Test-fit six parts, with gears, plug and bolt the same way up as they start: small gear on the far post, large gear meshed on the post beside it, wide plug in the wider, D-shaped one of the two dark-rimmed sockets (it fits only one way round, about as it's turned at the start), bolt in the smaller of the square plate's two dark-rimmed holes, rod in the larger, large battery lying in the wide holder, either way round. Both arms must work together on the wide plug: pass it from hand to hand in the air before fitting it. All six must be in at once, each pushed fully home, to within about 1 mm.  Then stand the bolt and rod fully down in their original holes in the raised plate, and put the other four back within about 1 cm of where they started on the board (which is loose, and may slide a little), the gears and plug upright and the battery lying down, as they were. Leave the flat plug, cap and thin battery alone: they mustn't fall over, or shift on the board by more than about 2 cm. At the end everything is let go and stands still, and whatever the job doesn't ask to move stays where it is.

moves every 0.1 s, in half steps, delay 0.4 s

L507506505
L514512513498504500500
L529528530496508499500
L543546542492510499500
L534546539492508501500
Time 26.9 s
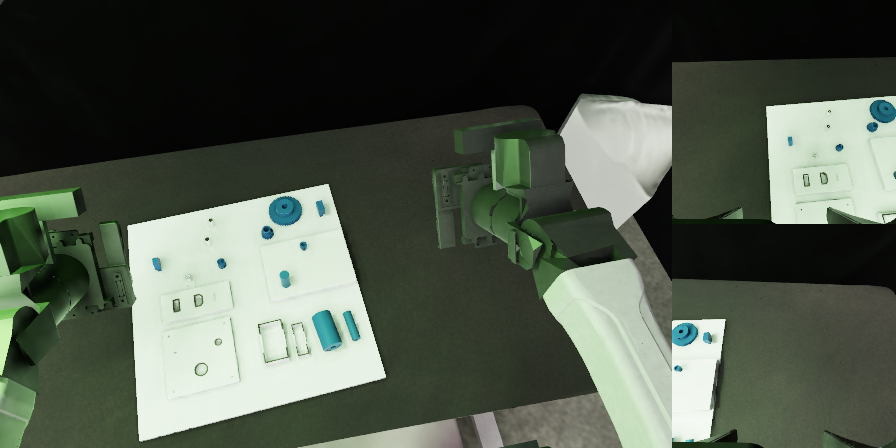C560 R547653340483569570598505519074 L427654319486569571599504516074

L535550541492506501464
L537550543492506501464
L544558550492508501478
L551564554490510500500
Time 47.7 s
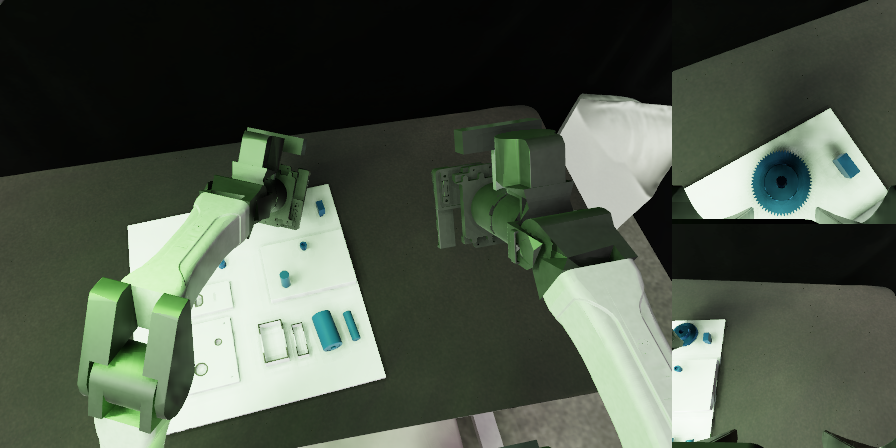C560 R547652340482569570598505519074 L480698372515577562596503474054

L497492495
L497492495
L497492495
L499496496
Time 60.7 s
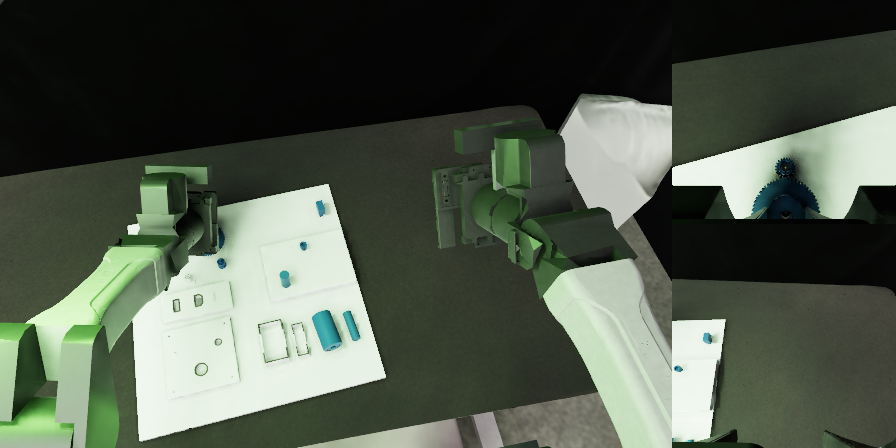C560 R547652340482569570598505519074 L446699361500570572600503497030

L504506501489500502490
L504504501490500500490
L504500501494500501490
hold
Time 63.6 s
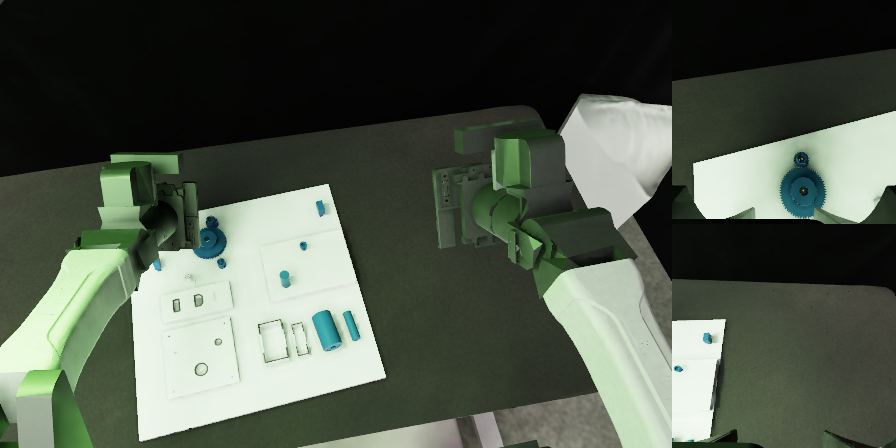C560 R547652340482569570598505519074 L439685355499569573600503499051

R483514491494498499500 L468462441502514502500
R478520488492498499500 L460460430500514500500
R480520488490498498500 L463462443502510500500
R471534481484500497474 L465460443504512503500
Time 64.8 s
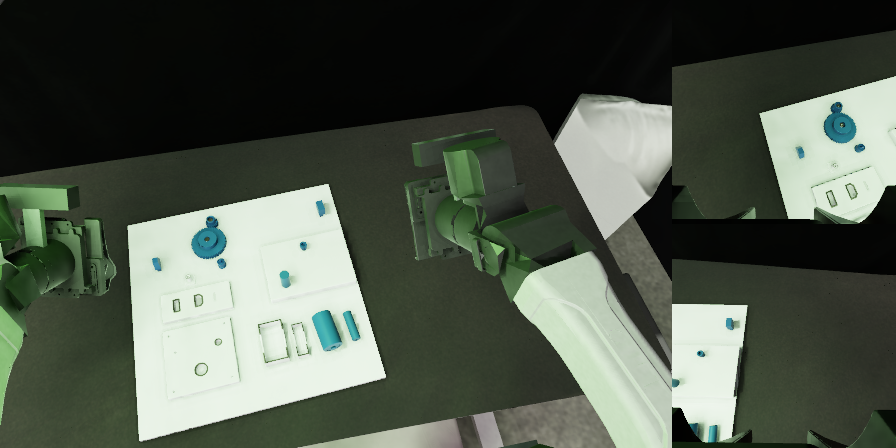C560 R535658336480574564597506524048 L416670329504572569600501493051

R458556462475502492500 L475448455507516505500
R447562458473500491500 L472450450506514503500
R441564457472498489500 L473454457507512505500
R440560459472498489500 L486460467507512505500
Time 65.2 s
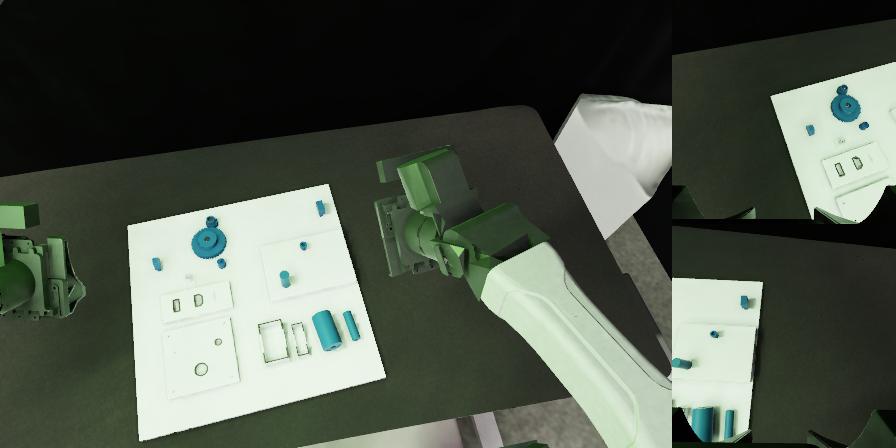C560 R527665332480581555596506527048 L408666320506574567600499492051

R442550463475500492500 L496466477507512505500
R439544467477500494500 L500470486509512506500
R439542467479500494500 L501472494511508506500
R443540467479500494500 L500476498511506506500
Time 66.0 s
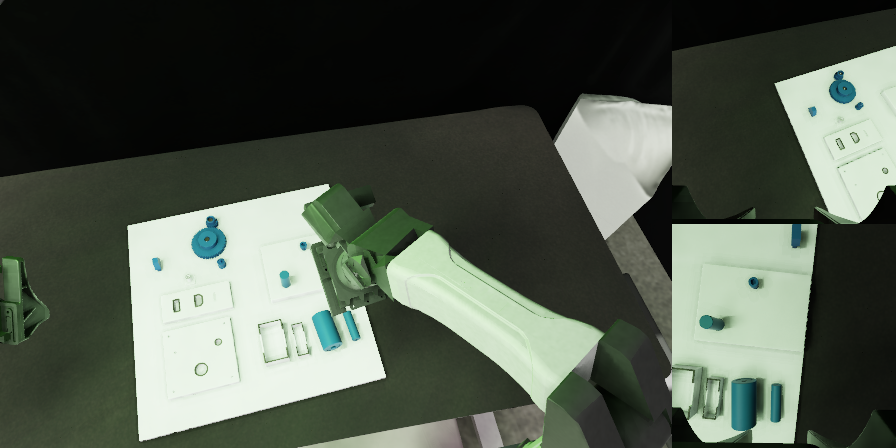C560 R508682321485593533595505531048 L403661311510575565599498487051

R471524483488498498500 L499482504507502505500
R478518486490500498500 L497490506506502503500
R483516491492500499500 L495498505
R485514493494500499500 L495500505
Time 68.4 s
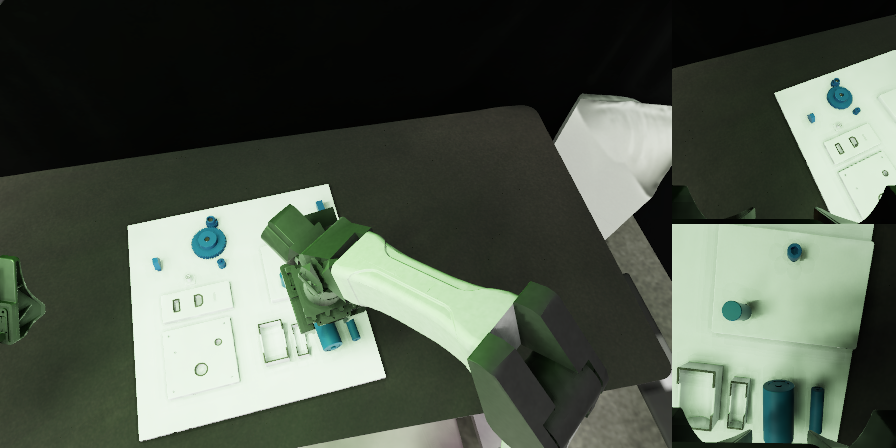C560 R499692317487597521595506531048 L403658312510572569599501484051

R500512500
R500522502500498498500
R500528502
R500528500
R505528497
R507530493499496496500
R508532491499496494500
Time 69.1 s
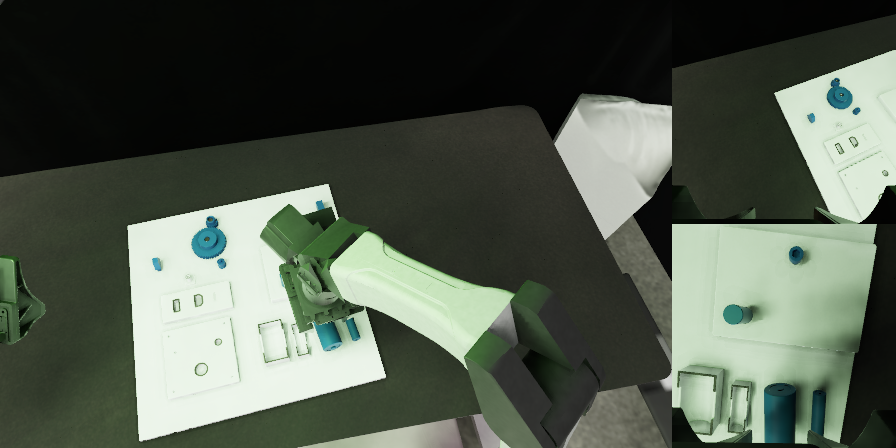C560 R498693318487597522595506531048 L403658312510572569599501484051

R508530491497496493500
R507528493499498494500
R509528494499498496500
R511522494
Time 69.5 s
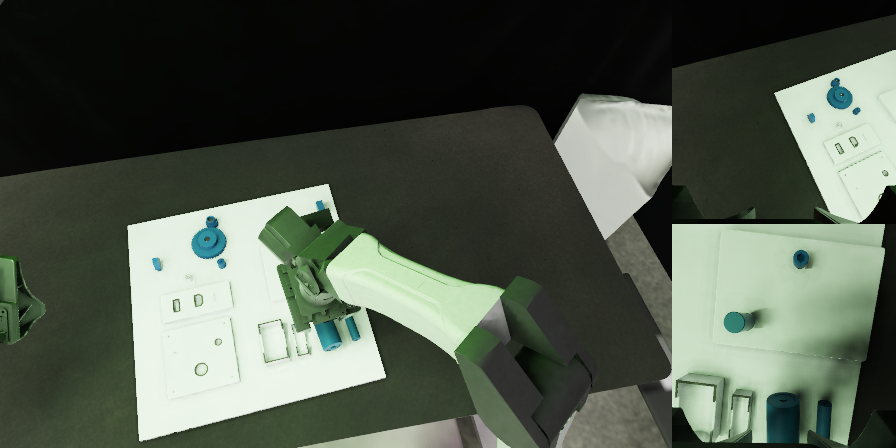C560 R497696319486597522595506532048 L403658312510572569599501484051

R512518492499498496500
R512516492497498493500
R514514492497498493500
R514514492497498493500
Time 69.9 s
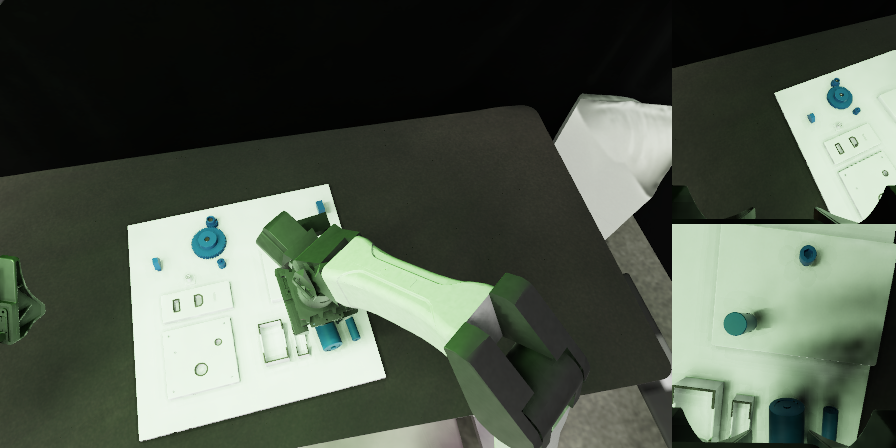C560 R496698319486597522594506532048 L403658312510572569599501484051

R514510492
R512508492
R511508494
R509504497
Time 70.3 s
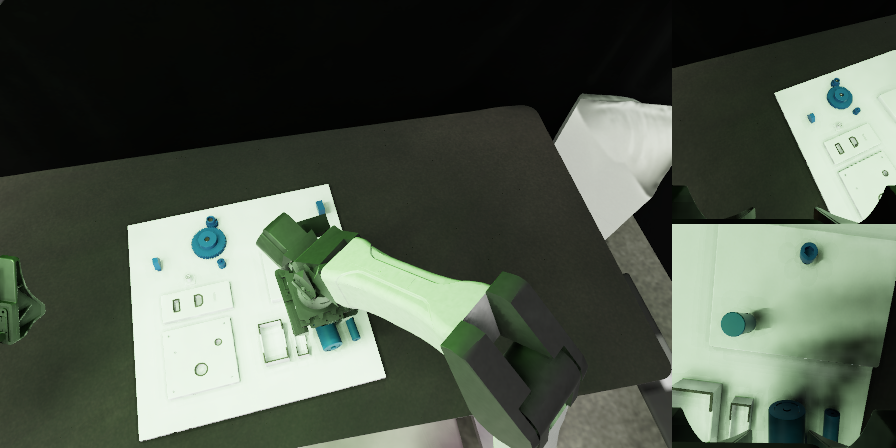C560 R496699319487597522594506532048 L403658312510572569599501484051

R506502499
R504500499
hold
hold
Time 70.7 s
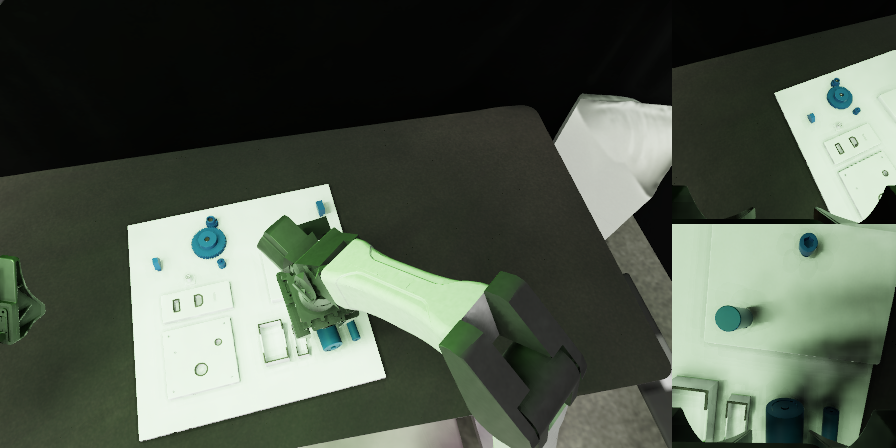C560 R497700318488597521594505533048 L403658312510572569599501484051

hold
hold
R500500498500500500460
R500500498500500500460
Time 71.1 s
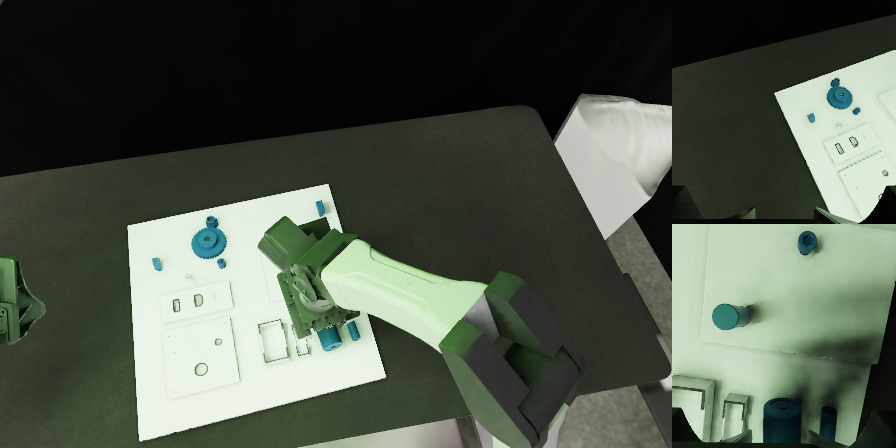C560 R497700318488597521594504533048 L403658312510572569599501484051

R500500500500500500465
R500500500500500500471
R500500500500500500471
R500500500500500500471
R500494500
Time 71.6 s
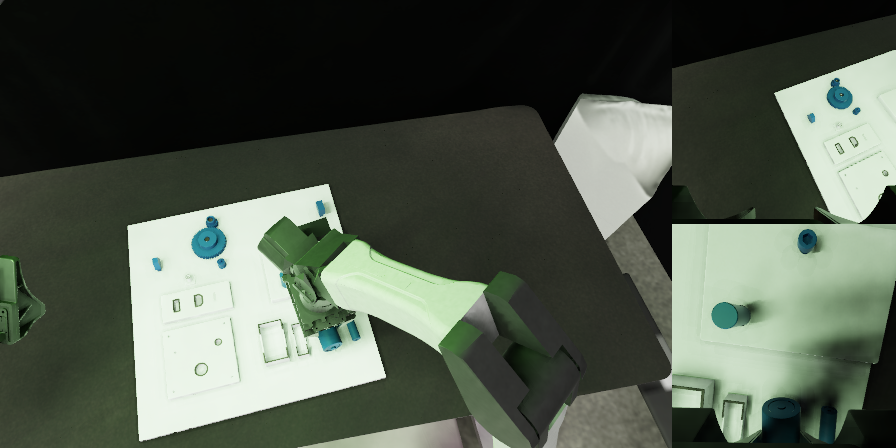C560 R497700318488597521594504533029 L403658312510572569599501484051

R500488500
R500474500
R500458500
R498440502
R490422508503500505490
R470416507503504507490
R457416503501506506490
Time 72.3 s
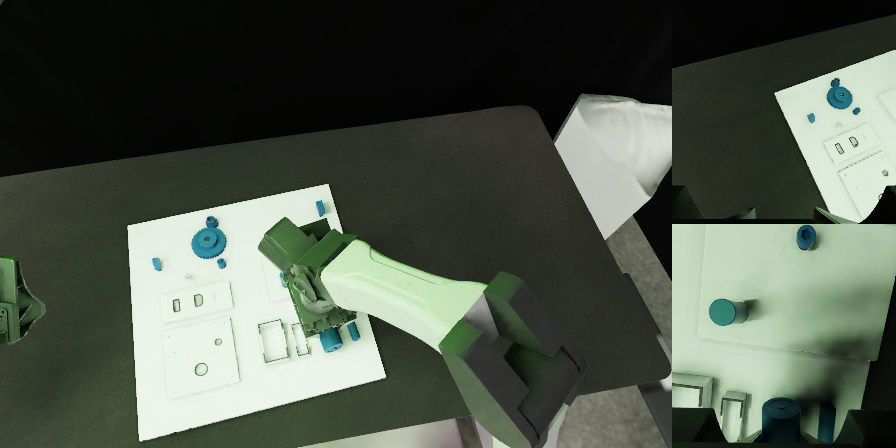C560 R499700316491598519594503533029 L403658312510572569599501484051

R434428494495510503490
R421450486490514500490
R436478483485516495490
R443492478481518493490
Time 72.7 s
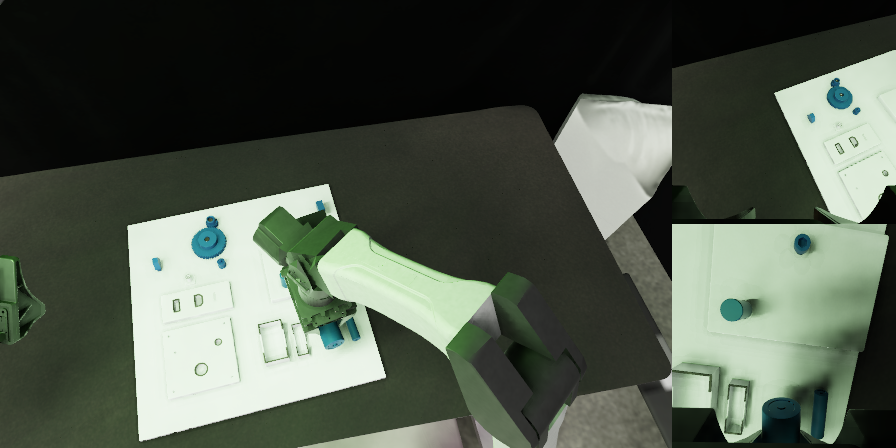C560 R496691317490598519594503533029 L403658312510572569599501484051

R447492476481518493490
R454486484486516498490
R464494484490512500490
R475502483490512500490
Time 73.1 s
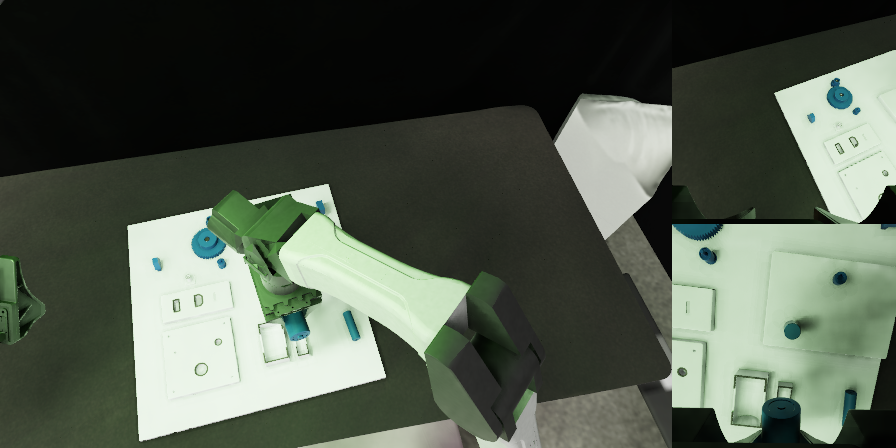C560 R484686316492598516595503530029 L403658312510572569599501484051

R481512493492510501490
R482520499495508503490
R484520499497506506490
R484520499499504506490
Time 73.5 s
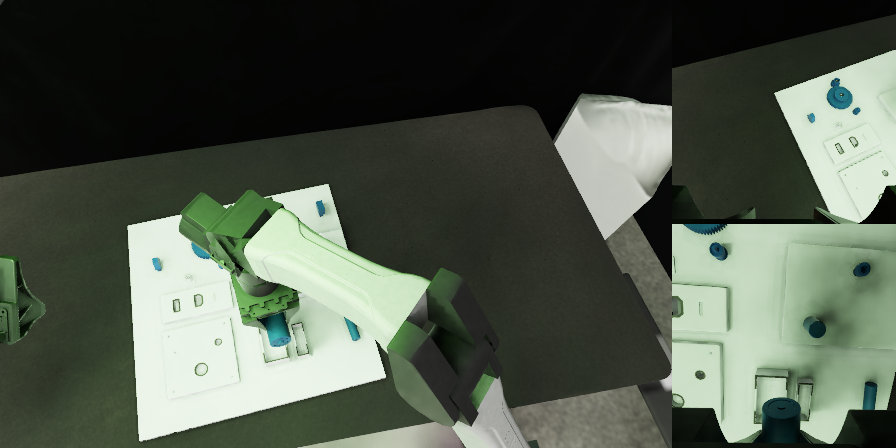C560 R479686315496599512597501525029 L403658312510572569599501484051

R484522501499504508490
R483520503499504508490
R481520503501504508490
R481516505501504508490
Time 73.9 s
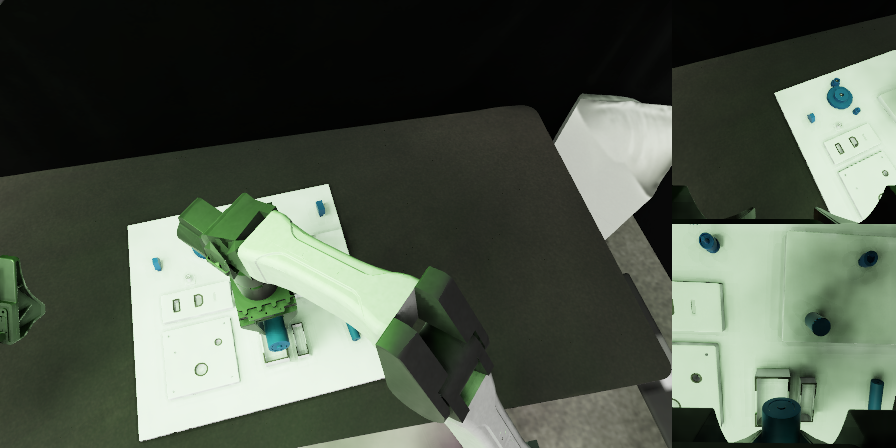C560 R478688314498600510597500523029 L403658312510572569599501484051

R481514505501504508490
R481510505501502508490
R483508503501502508490
R483506503499502506490
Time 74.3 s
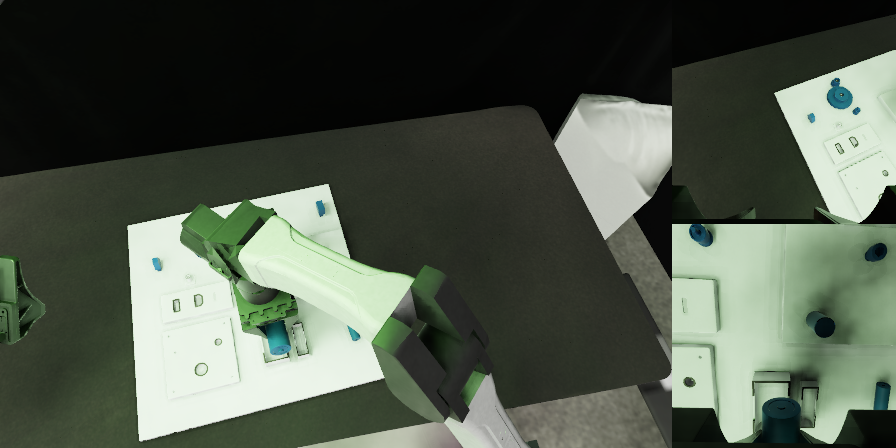C560 R479692314498600509597500523029 L403658312510572569599501484051

R486504501499502506490
R483500503499502506490
R483500503499502506490
R485500503501502506490
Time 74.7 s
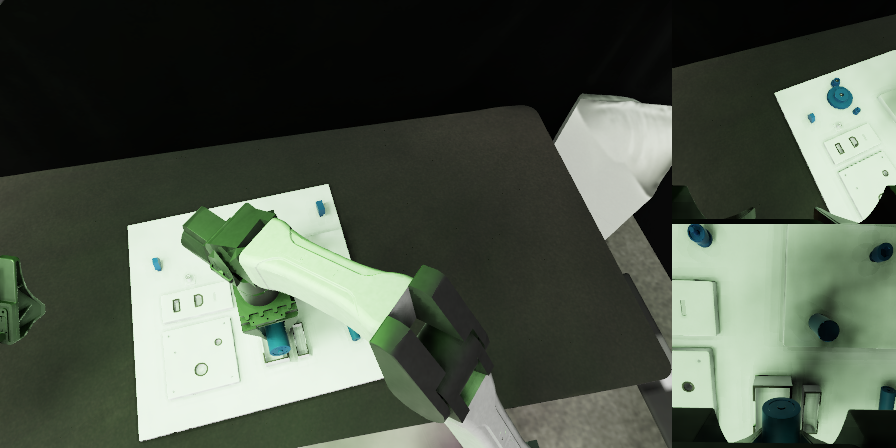C560 R478693314498600509597500523029 L403658312510572569599501484051

R485498503501502506490
R489494504501502506490
R493494503
R495496503
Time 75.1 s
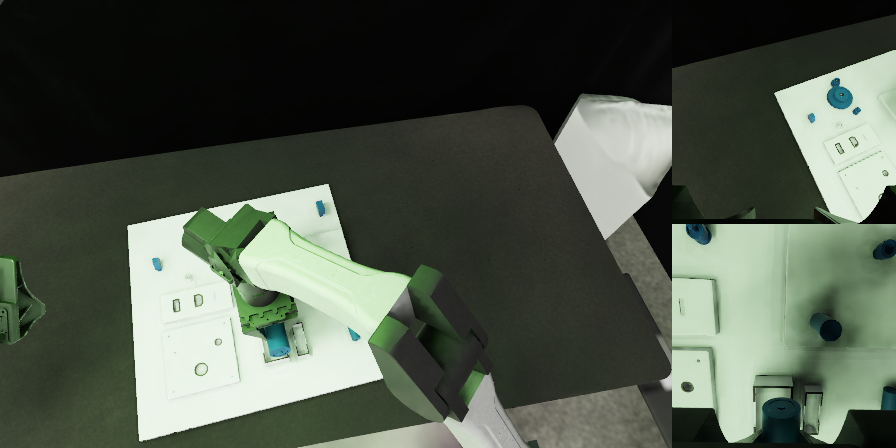C560 R478694314498600509597500523029 L403658312510572569599501484051

R497496504
hold
hold
hold
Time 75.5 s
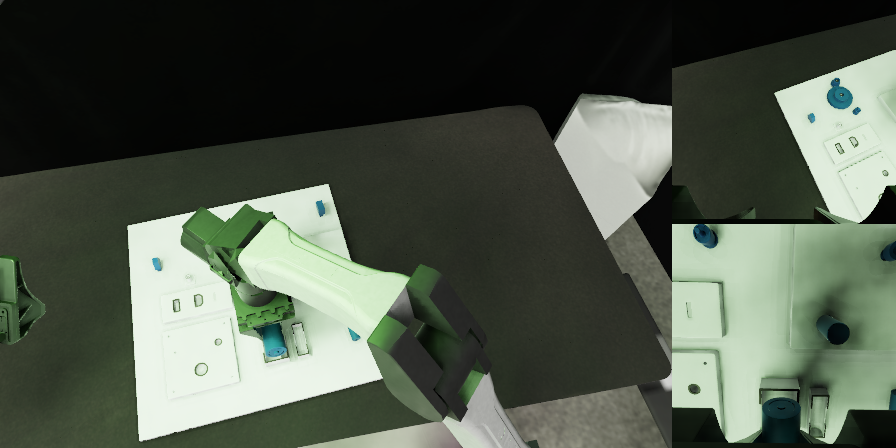C560 R476694314495600509598503522029 L403658312510572569599501484051

hold
hold
R504504499
R504506499
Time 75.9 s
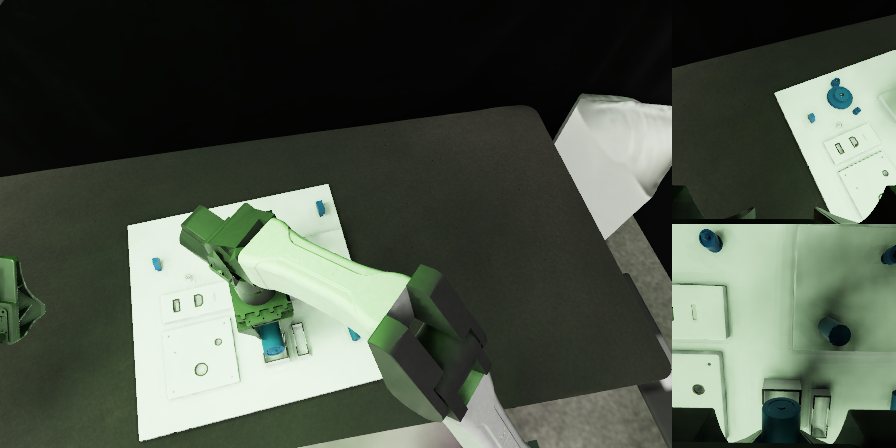C560 R476693314494599509598504522029 L403658312510572569599501484051

R504510499496502497490
R505514497
R505518495494502497490
R505518495494500497490
R505514495494500497490
R505512495
R505510497
R505508497
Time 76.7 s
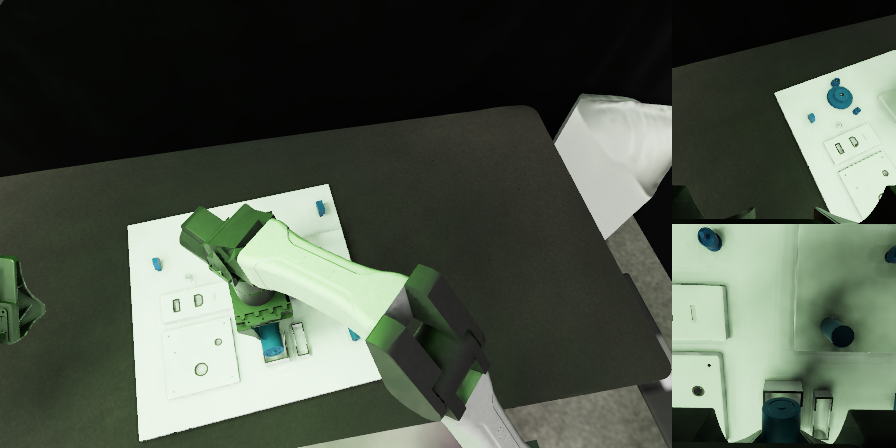C560 R476694314494600508598504522029 L403658312510572569599501484051

R505508497
R505506497
R504504499
R504504499
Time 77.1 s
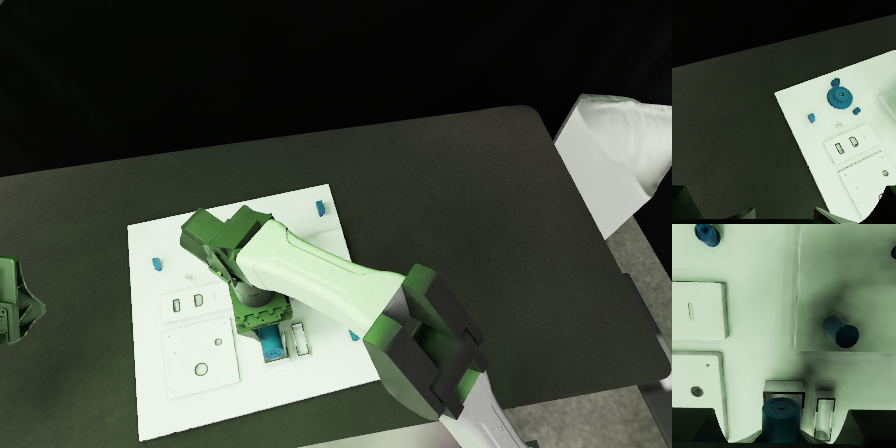C560 R476695314495600507598504522029 L403658312510572569599501484051

R504502499
R504502499
R504500499
R504500499
R504500499
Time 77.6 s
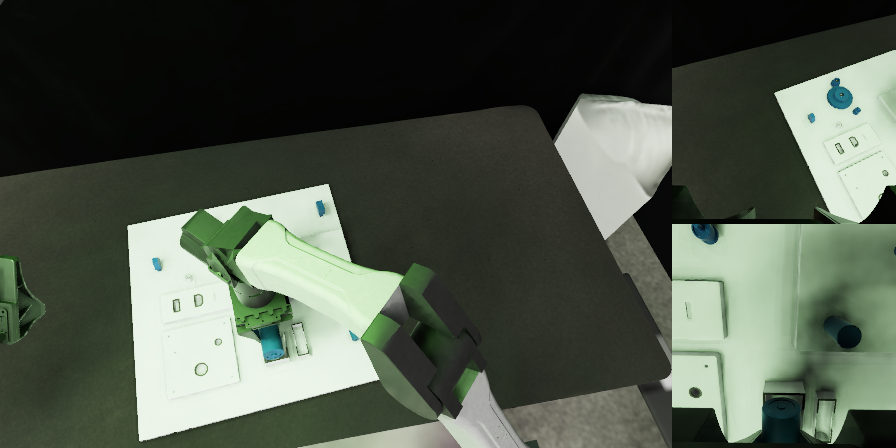C560 R476696313495600506598503522029 L403658312510572569599501484051

R504500499
R504500499
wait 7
R500500502
R499500504
R499500508
R498500510502500502490
R496502509
R494502509504500503490
R493506507506498503490
R491508505508498503490
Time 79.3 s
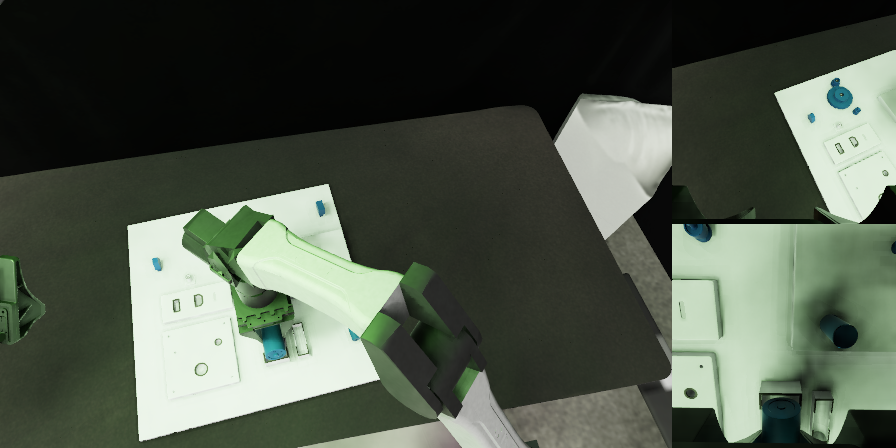C560 R477696314496600506598503521029 L403658312510572569599501484051

R491508503511498504490
R494506501515498505490
R496502501519498505490
R499492504524500504490
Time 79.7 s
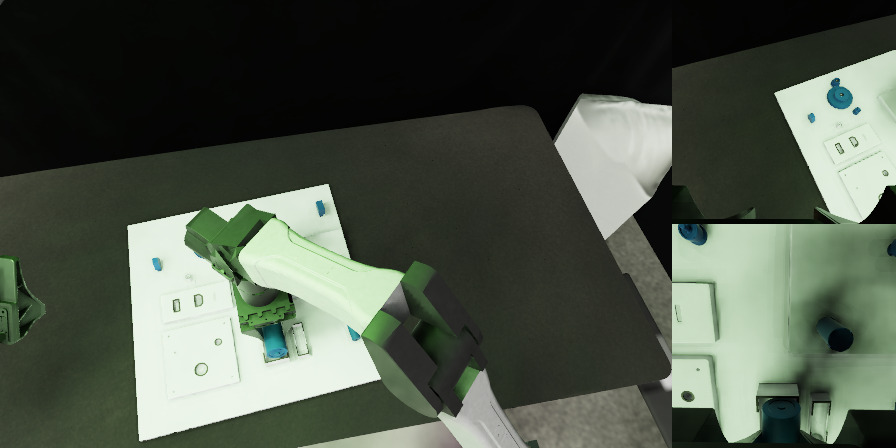C560 R477697314496600506598503521029 L403658312510572569599501484051

R499494504522500504490
R500498502520500502490
R500500500516500501490
R500504500514500499490
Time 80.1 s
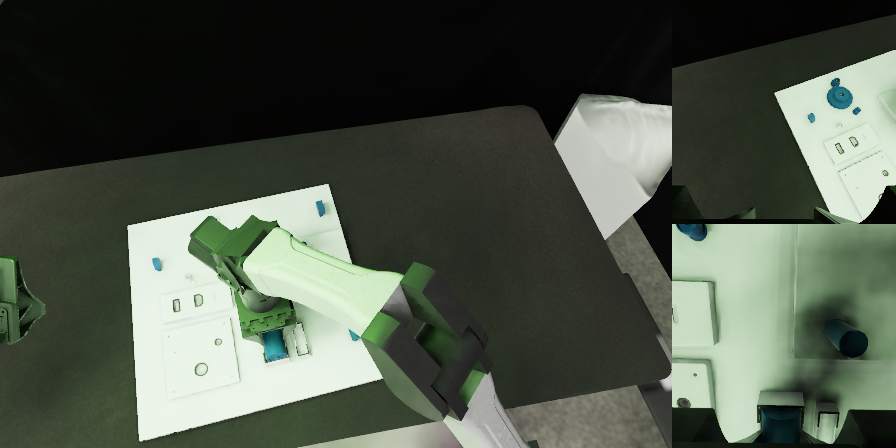C560 R476700314492599510598506521029 L403658312510572569599501484051

R500504500511500498490
R500504500509500497490
R500504500507500497490
R500504500507500497490
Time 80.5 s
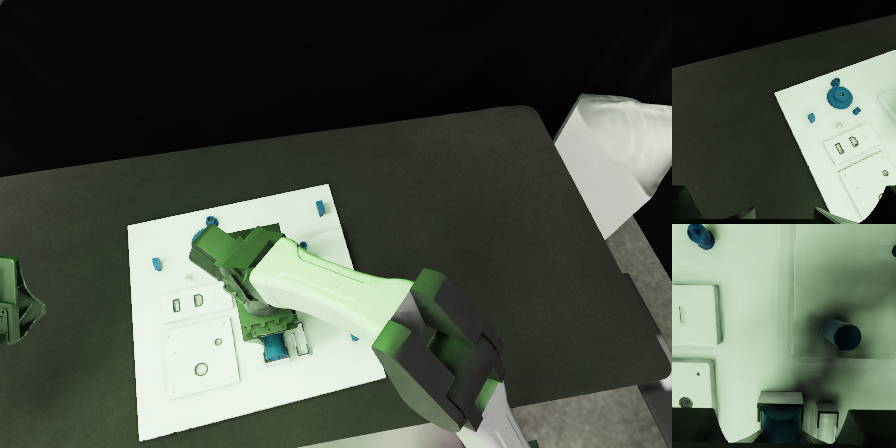C560 R476700314490598516598506521029 L403658312510572569599501484051

R500504498507500497490
R500504500507500497490
hold
hold
hold
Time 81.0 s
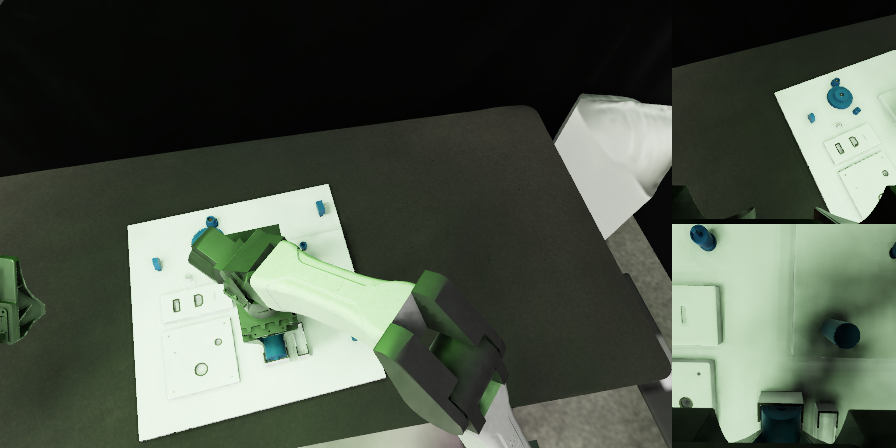C560 R476700314490598518598506521029 L403658312510572569599501484051

hold
hold
R500490500504500503490
R500476500505500505490
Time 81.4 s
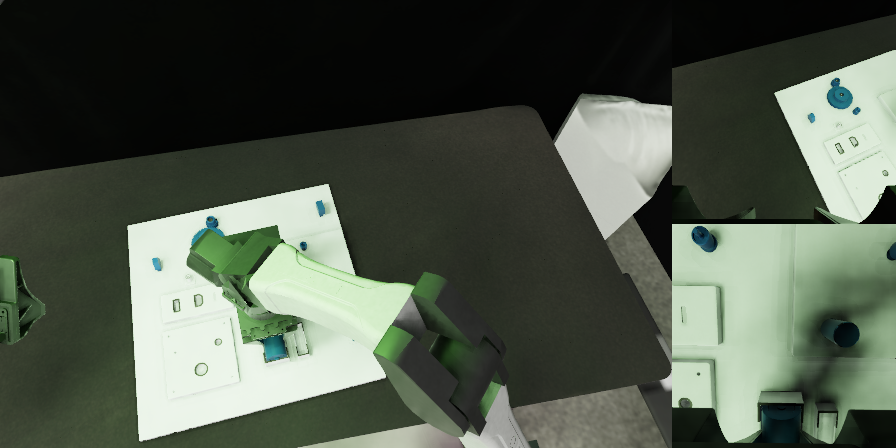C560 R476700314491598519598505522029 L403658312510572569599501484051

R500468500507500507516
R500460500507500507516
R500452500506500509516
R496444501508498512500
R493444503508498512500
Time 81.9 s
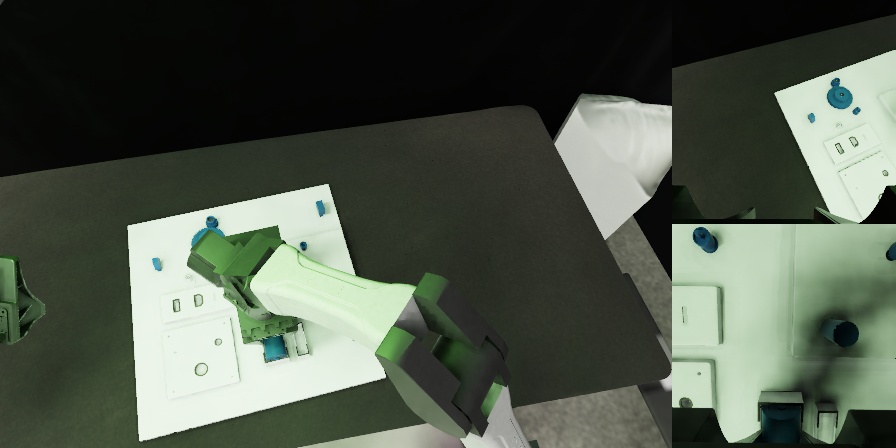C560 R476700314490597520598505522029 L403658312510572569599501484051

R493448503508500512500
R494440501510500512500
R494430501512500514500
R498422514515496519500
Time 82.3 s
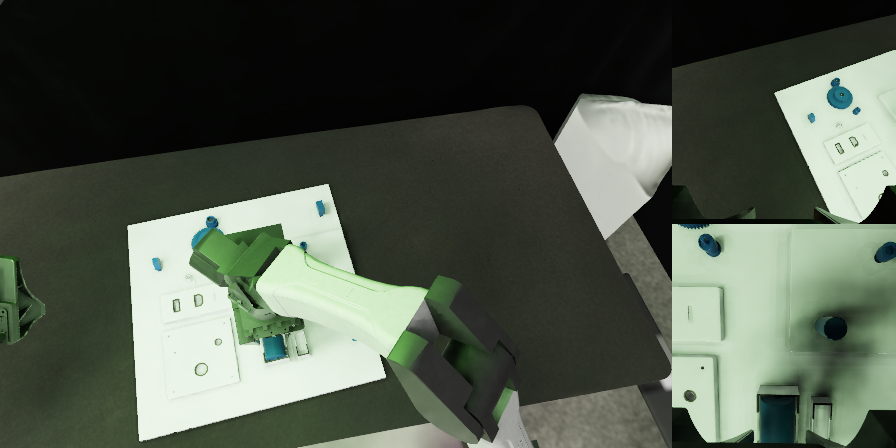C560 R477696313488597522597507522045 L403658312510572569599501484051

R500420524519494522500
R507438550525488521488
R509456577531482522488
R508470570525484517500
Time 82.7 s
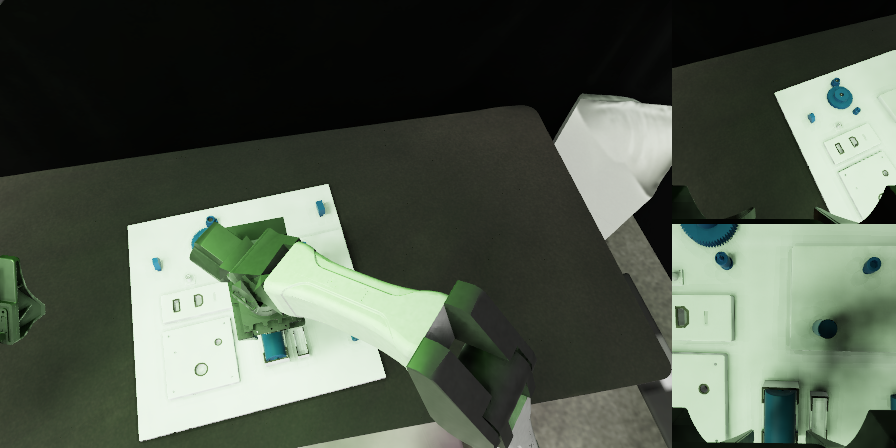C560 R477689314483595526597511522045 L403658312510572569599501484051

R506478580528482513505
R499478583532476514500
R499478585534474514500
R504476594536474515500
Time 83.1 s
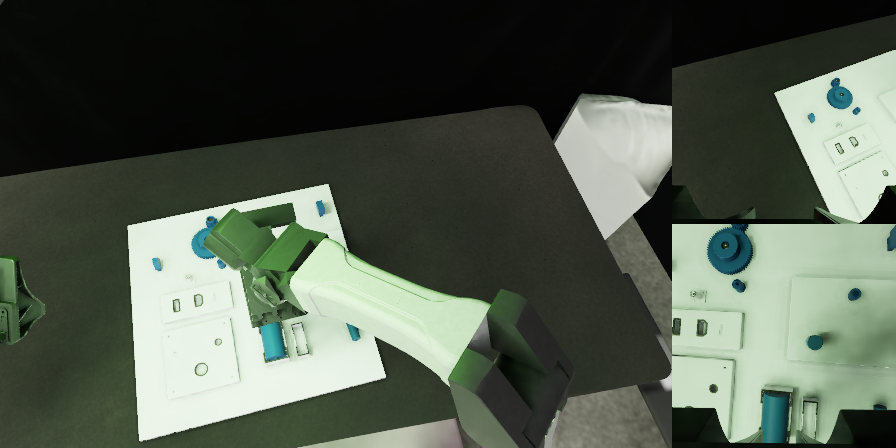C560 R480685319477592532595515527031 L403658312510572569599501484051

R502470602538472517500
R497466597536472516500
R497468597536470515500
R497474599534470512500
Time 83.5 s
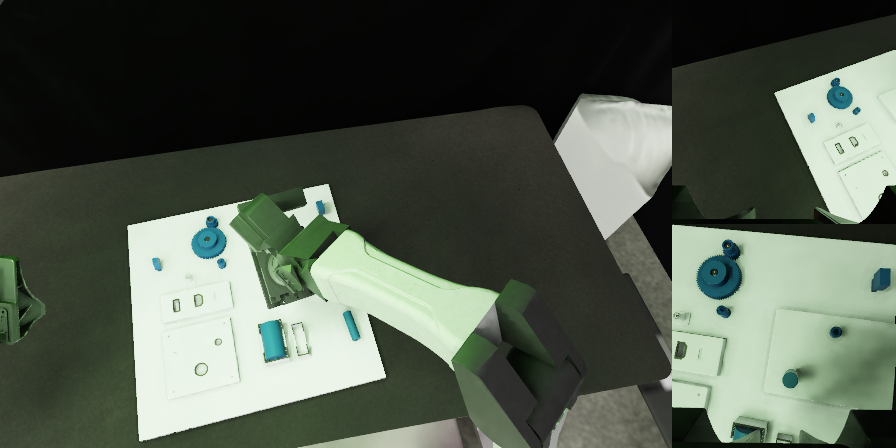C560 R483688329473588539592512537034 L403658312510572569599501484051

R494480580529472509500
R495496572522474504500
R495516562514476499500
R492518543509482497500
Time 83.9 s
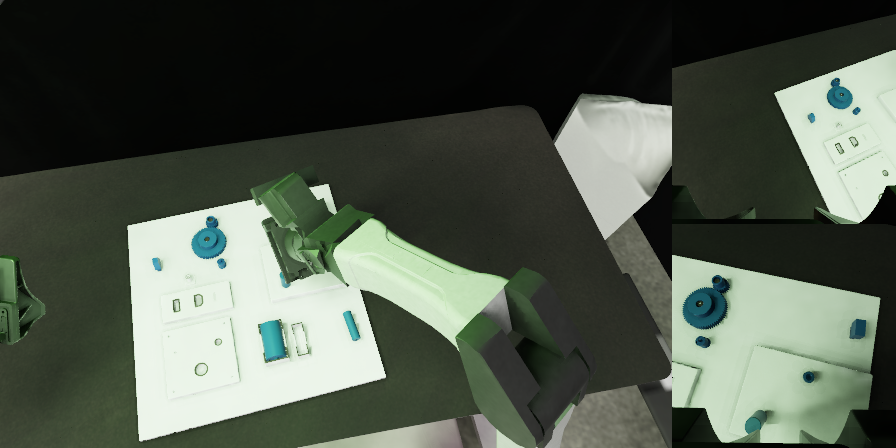C560 R487688342465581548588510547034 L403658312510572569599501484051

R490518533502486498500
R485510530502488500500
R481496529504492503500
R483502525502494502500
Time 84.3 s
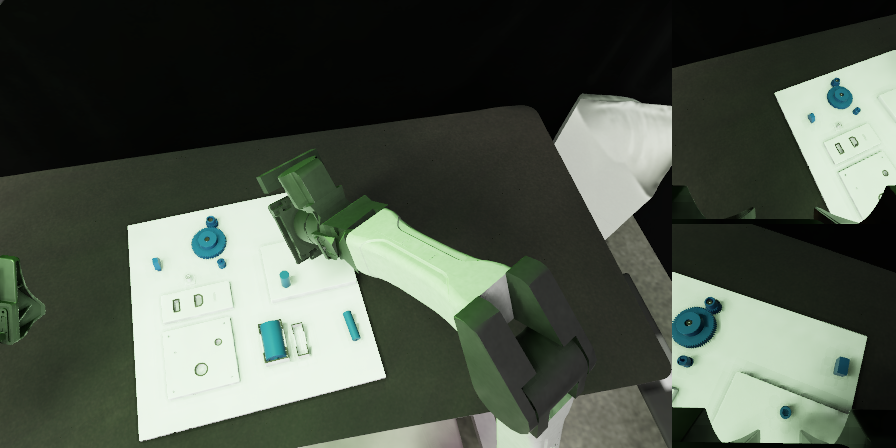C560 R489691352461578550582505556034 L403658312510572569599501484051

R486504522500496502500
R486506520
R489502516500496502500
R489500516
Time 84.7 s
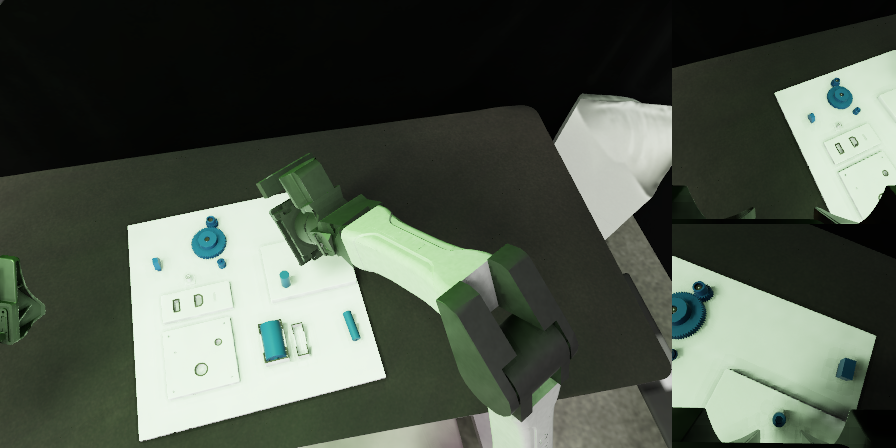C560 R489695353462579547581504559034 L403658312510572569599501484051

R489500516500498502500
R489502516498498502500
R489500518
R491500515
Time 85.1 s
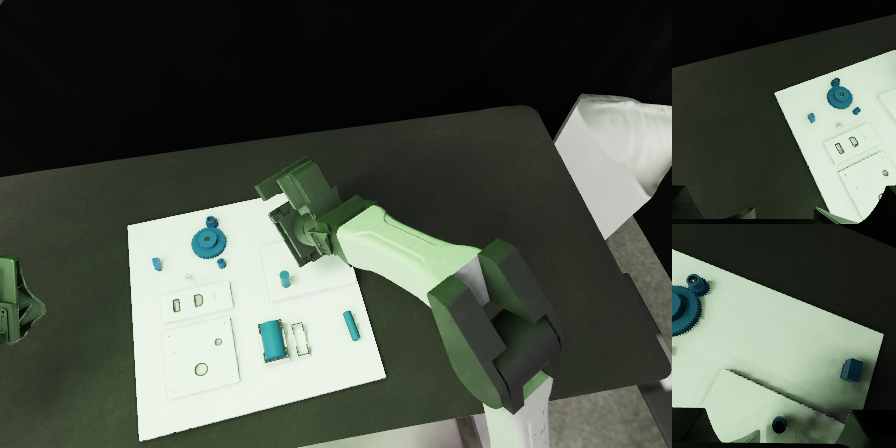C560 R489698354462580546580504559034 L403658312510572569599501484051

R492498513498498502500
R494498513
R494498513
R492498513
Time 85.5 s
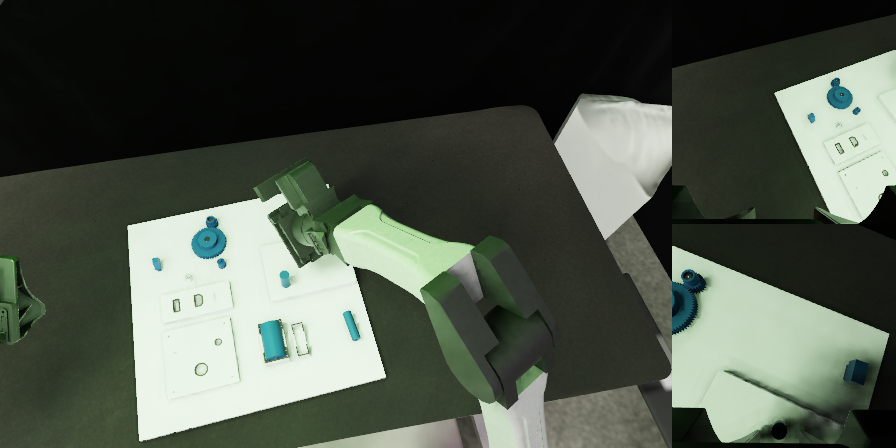C560 R488700354463581545580504559034 L403658312510572569599501484051

R492496513
R492496513
R494498511
R497498508
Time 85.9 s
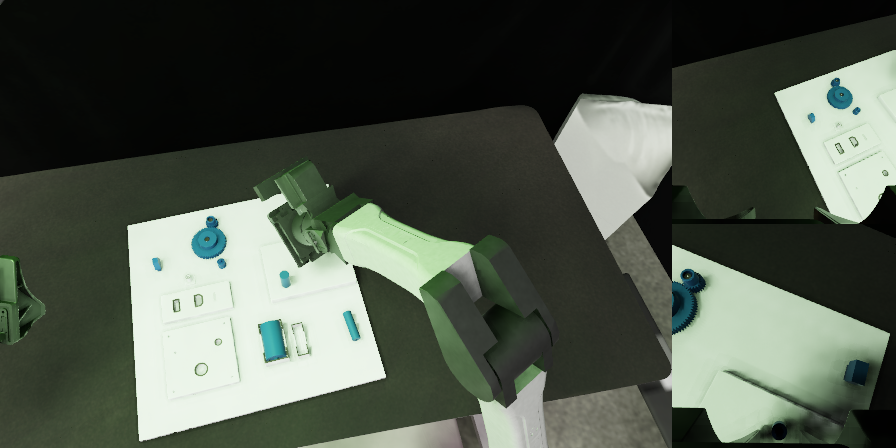C560 R488700354463582544580504559034 L403658312510572569599501484051

R497498504
R497498504
R497498504
R497498504
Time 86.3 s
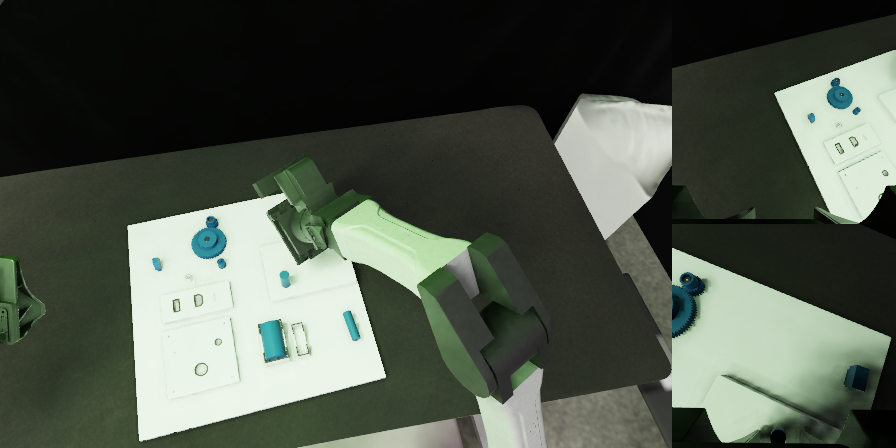C560 R488700355463582544580505560034 L403658312510572569599501484051

R497498504
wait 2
R496496501
R494496501
R490494498502500500500
R489494496
R491494496
R492494497
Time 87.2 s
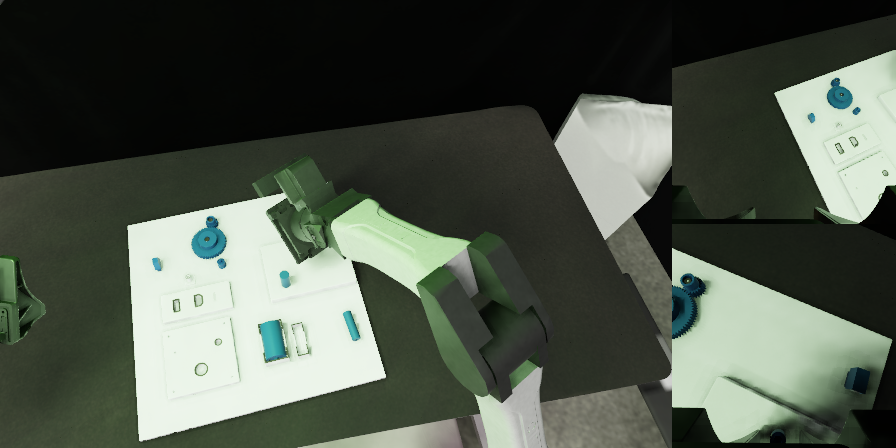C560 R487700356462582543580505560034 L403658312510572569599501484051

R496496497
R494496497
R496496497
R496496497
R496496497
R496496497
R496496497
R498496500
R500496500
R502496502
R500496502
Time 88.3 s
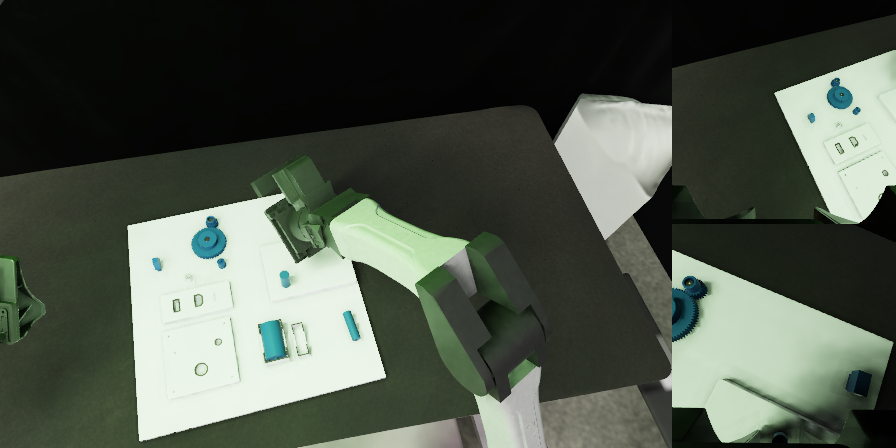C560 R487700356462582544580505560034 L403658312510572569599501484051

R500496502
hold
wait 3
R502498498500500498466
R502498498500500498466
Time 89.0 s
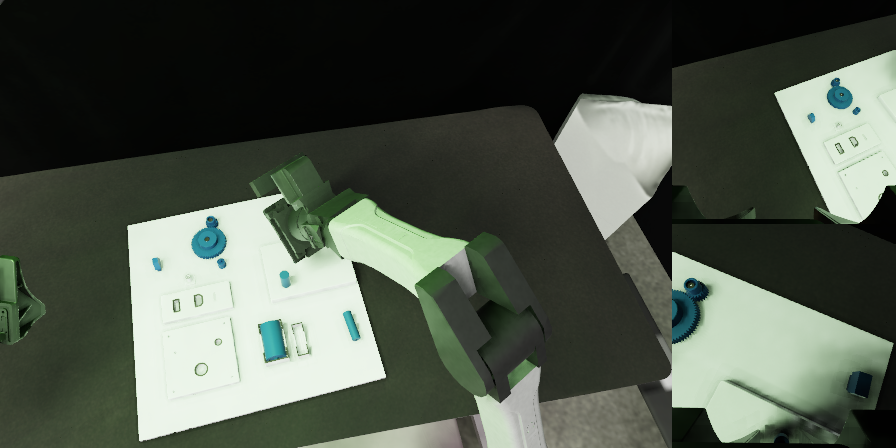C560 R486699356462581544580505560034 L403658312510572569599501484051

R502500498500500498480
R500500498500498500491
R500500498500498500491
R500500498500498500491
R500498498
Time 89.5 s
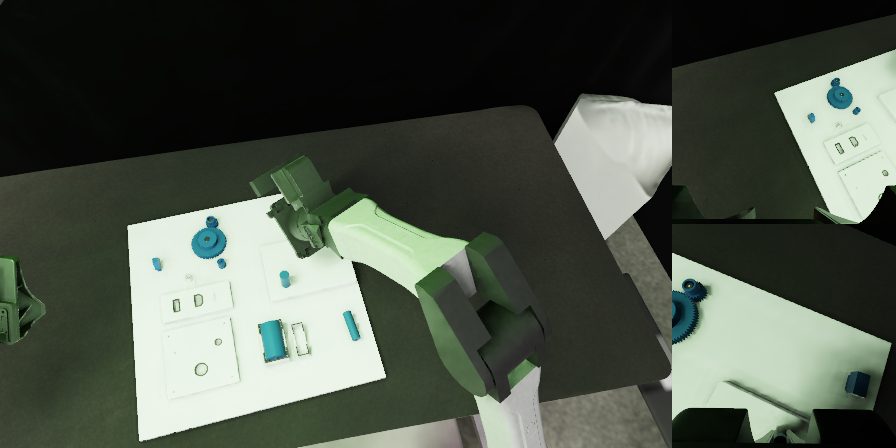C560 R487699356463581545580504560009 L403658312510572569599501484051

R500496500
R500490502
R500482502
R501472504
R501464504
R504456503
R506448503
R502438498
R501428494
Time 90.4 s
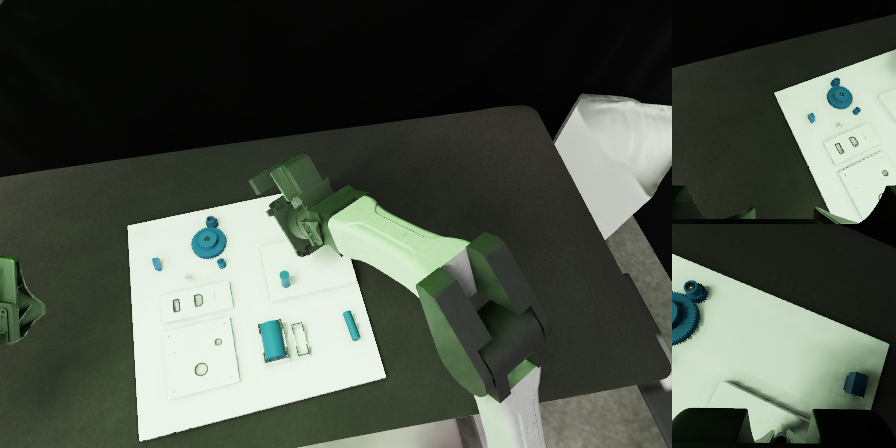C560 R487698356463582544580504560009 L403658312510572569599501484051

R488428476500494498491
R475432457497488495491
R461450436493482493491
R455468421490480488491
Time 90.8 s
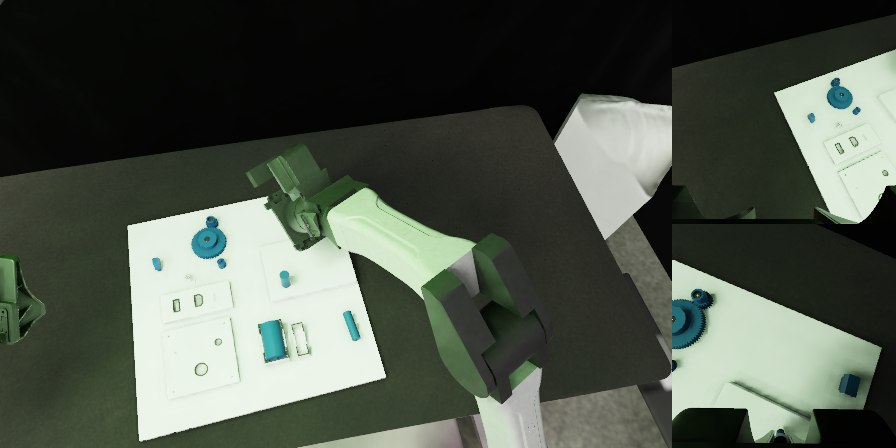C560 R486693357463582544580504560009 L403658312510572569599501484051

R463480422490480488491
R465488425490482486491
R466496429490482486491
R464502431490482486491
